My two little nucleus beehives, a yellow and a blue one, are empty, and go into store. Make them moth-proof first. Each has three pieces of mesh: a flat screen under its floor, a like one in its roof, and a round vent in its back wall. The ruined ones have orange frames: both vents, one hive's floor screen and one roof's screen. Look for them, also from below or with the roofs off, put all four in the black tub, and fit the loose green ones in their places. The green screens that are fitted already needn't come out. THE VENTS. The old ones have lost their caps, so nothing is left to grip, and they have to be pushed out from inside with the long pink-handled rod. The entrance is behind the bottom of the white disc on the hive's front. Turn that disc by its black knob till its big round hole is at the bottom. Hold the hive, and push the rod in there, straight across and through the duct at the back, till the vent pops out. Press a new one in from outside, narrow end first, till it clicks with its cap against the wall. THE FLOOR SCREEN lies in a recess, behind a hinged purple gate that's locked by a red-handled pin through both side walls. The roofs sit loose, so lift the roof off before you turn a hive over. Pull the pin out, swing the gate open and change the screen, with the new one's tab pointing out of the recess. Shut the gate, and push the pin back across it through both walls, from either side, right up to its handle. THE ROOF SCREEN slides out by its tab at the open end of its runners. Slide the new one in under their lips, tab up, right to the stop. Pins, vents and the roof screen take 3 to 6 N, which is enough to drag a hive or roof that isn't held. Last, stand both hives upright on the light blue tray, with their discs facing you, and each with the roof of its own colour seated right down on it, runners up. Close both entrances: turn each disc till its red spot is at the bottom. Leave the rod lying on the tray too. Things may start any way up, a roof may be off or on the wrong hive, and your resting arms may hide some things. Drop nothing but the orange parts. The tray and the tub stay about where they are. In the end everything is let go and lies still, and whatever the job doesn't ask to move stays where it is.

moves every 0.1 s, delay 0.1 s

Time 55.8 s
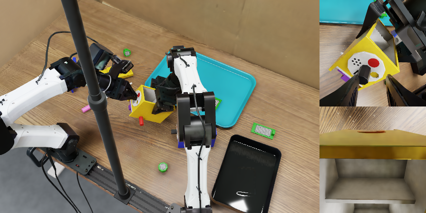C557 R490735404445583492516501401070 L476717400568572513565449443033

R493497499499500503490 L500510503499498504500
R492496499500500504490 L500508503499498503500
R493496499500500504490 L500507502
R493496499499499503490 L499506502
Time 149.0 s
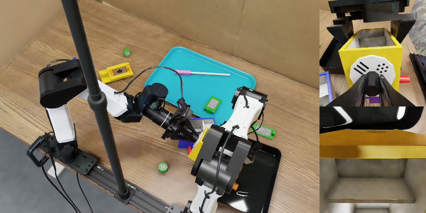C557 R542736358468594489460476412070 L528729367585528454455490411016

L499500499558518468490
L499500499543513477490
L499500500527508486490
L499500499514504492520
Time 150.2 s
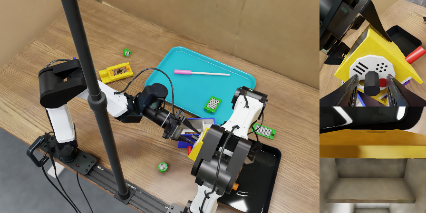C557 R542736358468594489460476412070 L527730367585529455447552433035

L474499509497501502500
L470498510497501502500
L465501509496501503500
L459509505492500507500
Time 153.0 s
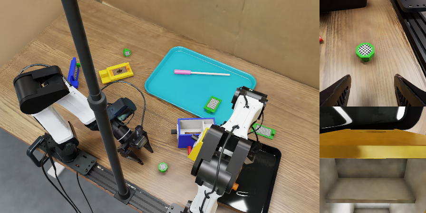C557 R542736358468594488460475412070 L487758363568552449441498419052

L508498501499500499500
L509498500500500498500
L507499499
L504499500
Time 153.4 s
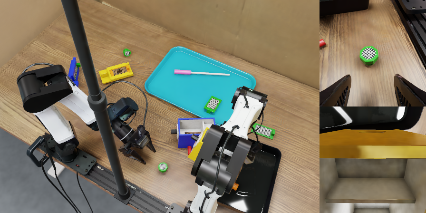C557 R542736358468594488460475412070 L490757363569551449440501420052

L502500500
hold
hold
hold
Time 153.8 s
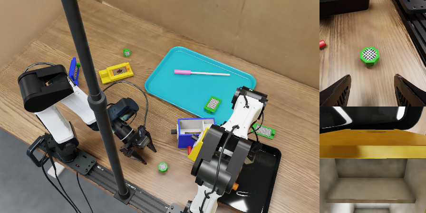C557 R542736358468594488460475412070 L490757363569552449440501420052

L501499500
hold
hold
hold
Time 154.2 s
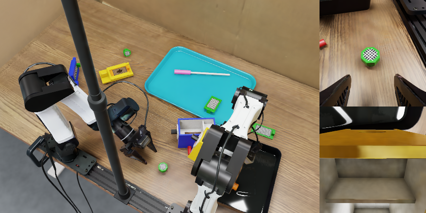C557 R542736358468594488460475412070 L490757363569552449441500419052

L499504496499500501500
L497508492499499502500
L501512489499498503500
L503517489499496504500
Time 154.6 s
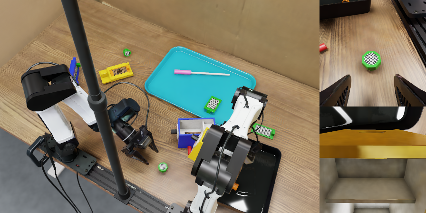C557 R542736358468594488460475412070 L493757362571549449440502420052

L506518491499495505500
L506516494499495505500
L507512497499495504500
L508509499500496503500
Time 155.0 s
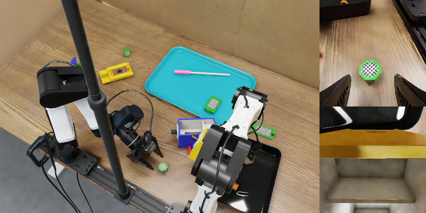C557 R542736358468594488460475412070 L497760359571549450442501419052

L506506501500497502500
L505505501501497501500
L505506500
L505507498
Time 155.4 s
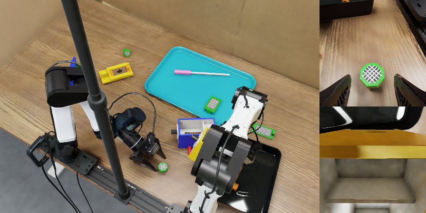C557 R542736358468594488460475412070 L499761358572549451443501418052

L504507499
L504506499
L504506499
L503505500
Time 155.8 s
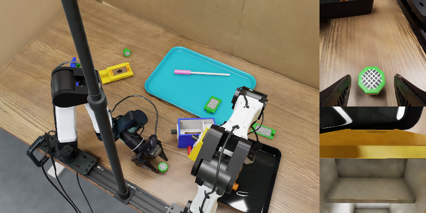C557 R542736358468594488460475412070 L500762357572549451443501418052

L501504502
L500503502
L499503502
L499503502501499501460
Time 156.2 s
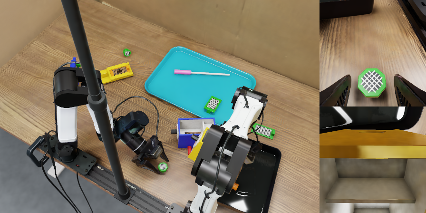C557 R542736358468594488460475412070 L501763357572549451444500417052

L499503502501499501460
L499502502501499501468
L499502501501499501469
L499502501501499501469
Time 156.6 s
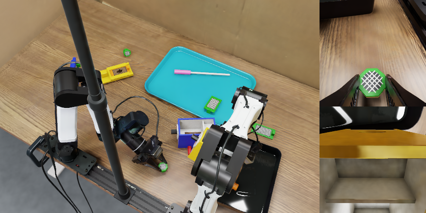C557 R542736358468594488460475412070 L501763357572549451444500417031

L499502501
L499502501
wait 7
R500502497500496496490 L499498501
R500504494501493493490 L499494500
R503501492502489490490 L498486503499499500490
R505497491503487488490 L498478506498499499490
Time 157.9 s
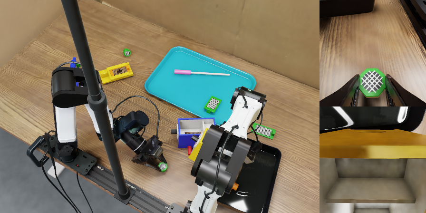C557 R542737358471595488461477411070 L501763357571551452444500417031

R510492492505483485490 L502464508497500496490
R512492492505481483490 L506452509496500493490
R511493493505480483490 L512444512495500490490
R510493493504481484490 L512442513494500489490
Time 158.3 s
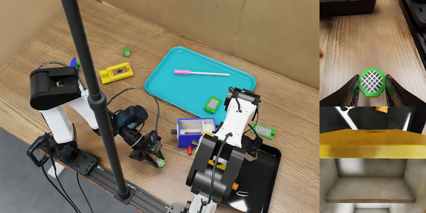C557 R544735356486599490472486405070 L499756359570553453446496416031

R509495494503484486490 L511448512493500491490
R508495495503485486490 L510449513492500491490
R507495496503485486490 L510447514491500491490
R507494496503485486490 L509446515491500491490
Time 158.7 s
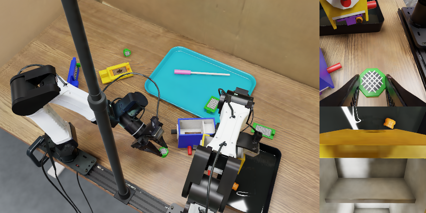C557 R546734356502600494486494401070 L502742364575547453450494414031

R507494497503485485490 L509444515491501490490
R506494497503485485490 L508443515491501491490
R506493497503485485490 L507444514491501491490
R506493498503485485490 L507443514491501490490
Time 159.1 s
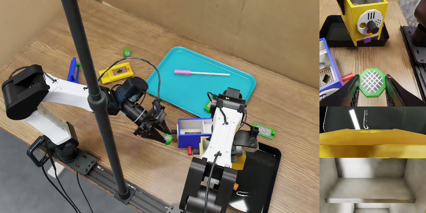C557 R547732355514599500500500400070 L505728370578541452452490413031

R506493499503485484490 L506443514491501491490
R505493500503485484490 L505445514491501492490
R505492500503485483490 L506445516490500492490
R505491501503485482490 L507445518489500493490
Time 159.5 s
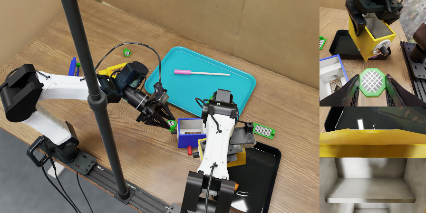C557 R547731356526596507514503401070 L509715376581533452454485412031

R506492500503487484490 L506453515489500495490
R506492501503488484490 L505455514490501495490
R506492501503487484490 L504457515489501496490
R505492502504487483490 L504455517490500496490
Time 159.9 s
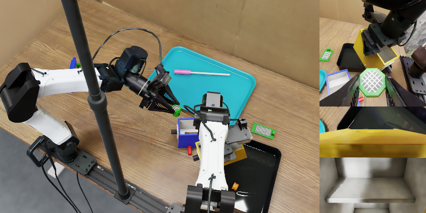C557 R546729357534593514526505404070 L511703380584526452456481412031

R505491502504487482490 L505452517491501494490
R504490502504487482490 L505452516492501493490
R505490503504488482490 L505456515493501494490
R505488504504486481490 L505465513492501495490
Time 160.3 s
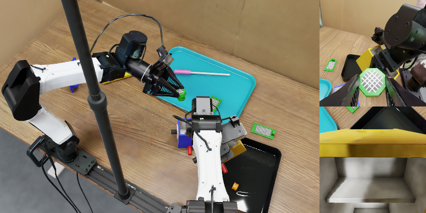C557 R545728358543587524540506409070 L514690386586519453458476412031

R504487505505484479490 L506473511492501496490
R502486505506483477490 L507493503492501500490
R502485505506483476490 L509508496494501503490
R502485506506484475490 L507508495496501501490
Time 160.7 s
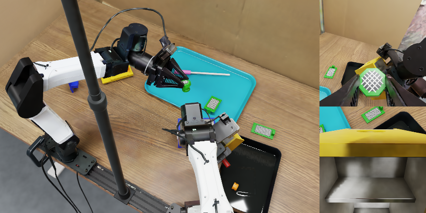C557 R543726360549578538557504418070 L517685389587514454459472413031

R502484506506484474490 L506506496
R500484507506484474490 L502506498
R499483507506484474490 L500506498
R497483508506485474490 L499506498
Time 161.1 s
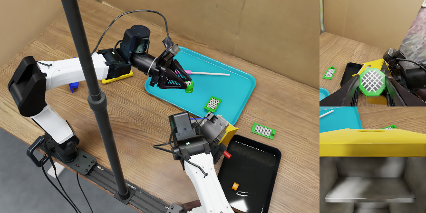C557 R539723364553565554573499431070 L520685388588513454459470414031

R496483507506485474490 L499505498
R494483508506486474490 L499505498
R493483508506486474490 L499505498
R491484509505486474490 L499504498
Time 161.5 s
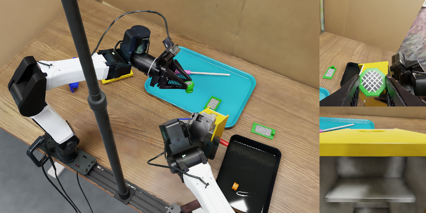C557 R533720369550548572585488449070 L520686388588513454460470414031

R490485508505487474490 L499502497
R496489504502492479490 L498500497
R499488503502495482490 L498499498
R500485503504497485490 L499499498
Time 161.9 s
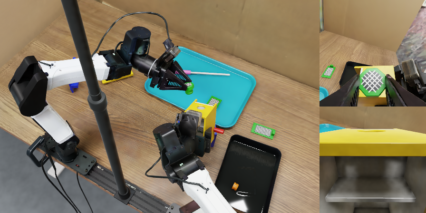C557 R529717372546537581589476460070 L519687388587513453459469414031

R498484504505497487490
R499487502503498489490
R502490500502499491490
R501493501501499492490
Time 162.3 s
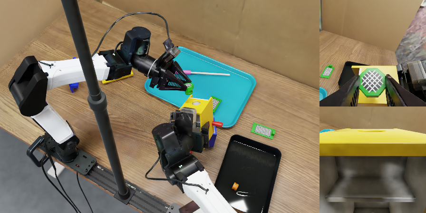C557 R527714374544531584589470464070 L519687388587513453458469415031

R499495502501499493490
R497497503500498493490
R496500504499497493490
R498500502499498494490
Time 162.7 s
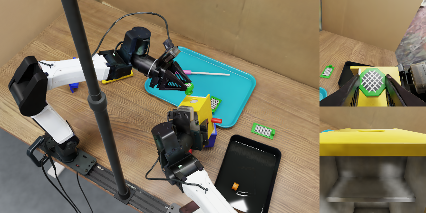C557 R526713376543529586588465467070 L519687388587513453458469415031

R499500501500499496490
hold
hold
hold
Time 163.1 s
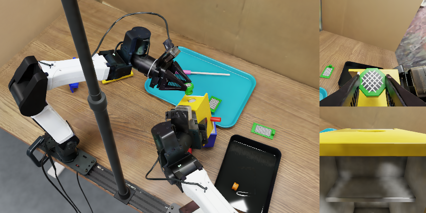C557 R526713376542529586588463469070 L519687388587513453458469415031

hold
hold
R502499499
R502498499
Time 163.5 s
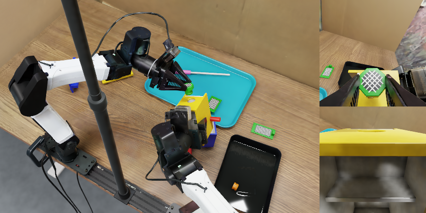C557 R525714376542528586588463470070 L519687388587513453458469415031

R502498499
R501498499
hold
hold
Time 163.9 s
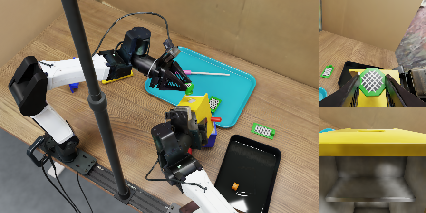C557 R526713376543527586587462469070 L519687388587513453458469415031

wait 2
L501502500501501500490
L502506499
L503508498502502500490
L504511497502502501490
L503512498502502501490
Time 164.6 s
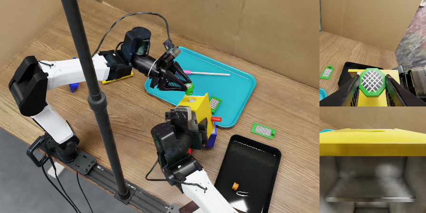C557 R526713376543527586587462468070 L520687387587513452457470415031

L504513499502502501490
L504514499502502501490
L503514499
L502512499
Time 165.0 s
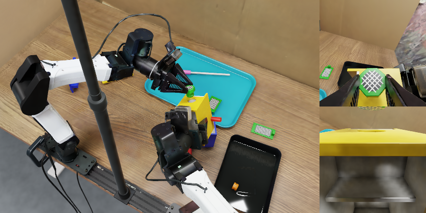C557 R526713376543527586587462468070 L521689386586514451456471415031

L502509500
L502508500
L502508500
L501508501
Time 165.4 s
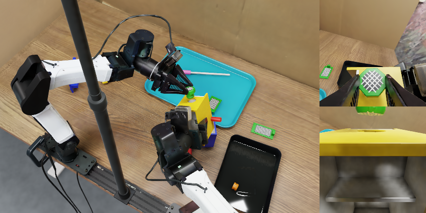C557 R526713376543527586587462468070 L521690386586514451456471415031

L501506500
L500504500
hold
hold
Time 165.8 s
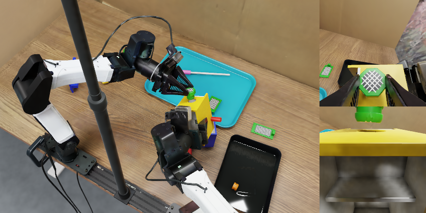C557 R526713376543527586587462468070 L521691386586515450456471415031

hold
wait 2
L501503499
L501505498
L501506498
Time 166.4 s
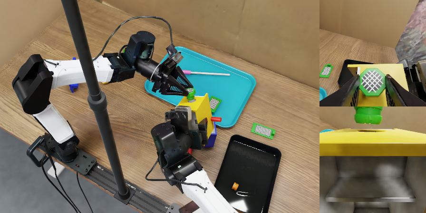C557 R526713376543527586587462468070 L521692386585515450455472415031

L502506497
L502506497
L502506497
L503509497
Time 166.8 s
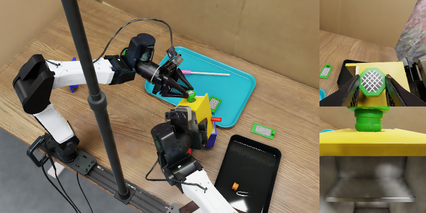C557 R526713376543527586587462468070 L521693385585514450454473415031

L503511497498499502490
L503511497498499503490
L502510497498499503490
L502510497498499503490
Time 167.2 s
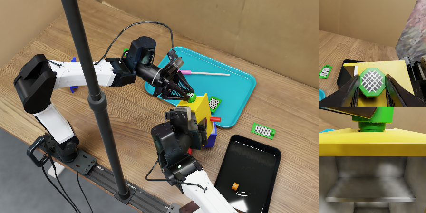C557 R525713376542527586587462469070 L522695384585514449454474415031

L502510497498499503490
L503512496498499503490
L503514496497499503490
L503515496497499504490
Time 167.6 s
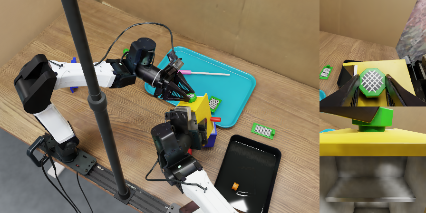C557 R526713376543527586587462469070 L522695384586513450454476415031

L503517495496499505490
L504519494496499505490
L504520494496500506490
L504522493496500507490
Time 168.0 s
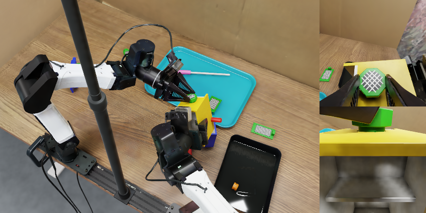C557 R526714375544527586587462468070 L523696384586512451454477414031

R499499501 L503522493496500506490
R498497501 L503521493496500506490
R498497501 L503523492495500506490
R498498501 L504526491494500507490
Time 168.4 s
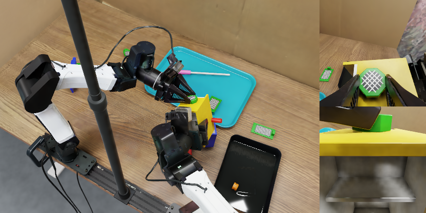C557 R526714375544527586586461468070 L523697383586511451454478414031

R498498502 L504527491494501508490
R498498502 L504529490493501509490
R497497502 L503532489493501509490
R496497502 L502532489493502509490
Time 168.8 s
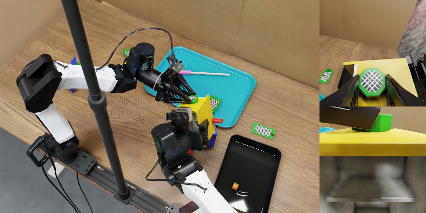C557 R527714375545527585586461467070 L523697383587509451454477414031

R496496502 L502534489492503510490
R496495502 L502536489492504510490
R495494503502498502490 L500500500500500500490
R495493503502498502490 L500500500
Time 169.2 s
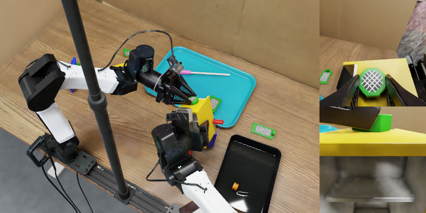C557 R527715375545528585586460468070 L524698383586507450453476415031

R494493503502498502490
R494493503502498502490
R495493503502498502490
R495493503502498502490 L499490505501499498490
R495493503502498502490 L497479511502497495490
R495494502 L497480511502497496490
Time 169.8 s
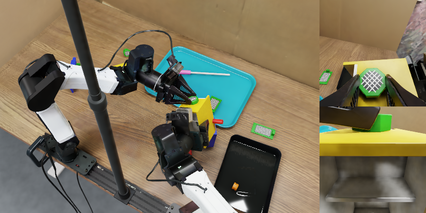C557 R527715375545528585586461467070 L523697383587507450453477415031

R497496501 L499481508502497497490
R498499500 L500485507501497498490
L501487507501497498490
R499502500 L501488507501497498490
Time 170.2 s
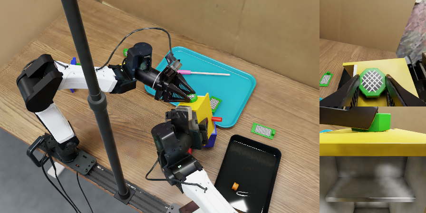C557 R526713376544527586587462467070 L523695384586506450452478415031

R499502500 L501488507501497498490
R499503500 L501489507501497498523
R500504499 L501490506501498498523
R501505499 L501492505501498498519
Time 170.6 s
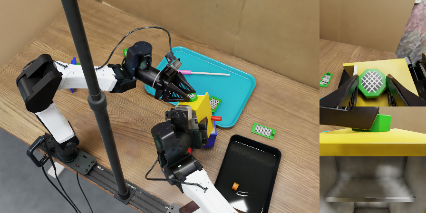C557 R524712376540527587589464470070 L523694384587506450453479415052

R507504498499503498490 L500495503
R508504497499504497490 L499498501
R508504497499504497490 L499498501
R508504497499504498490 L499498500
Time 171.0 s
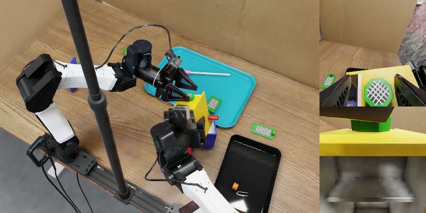C557 R524712376540527588589464471070 L523693385587505452454480414053

R507504498499503498490 L499498499
R505504498 L499498499
R504505498
R503505498
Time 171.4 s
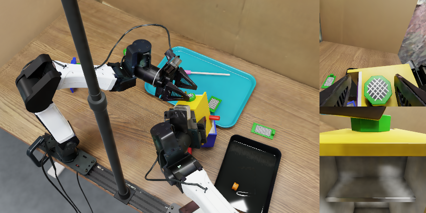C557 R525712376542527587588464469070 L523693385587505452454480414053

R502505499
R502505499 L499499500502500499500
R501505499 L497499500503501498500
R500504499 L492496503503501498500
